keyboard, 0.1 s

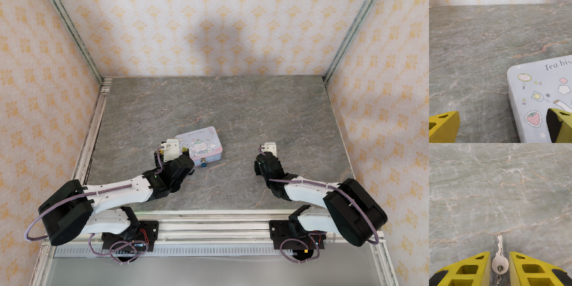R 205 916 446, -2 62 78, 100 -4 5, 13. L -157 835 438, -12 42 90, 99 6 10, 71. Camera 955, 0 87 49, 100 0 0

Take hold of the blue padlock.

R> a3 f1 w5 q3 x7 L> d12 f2 s6 x1
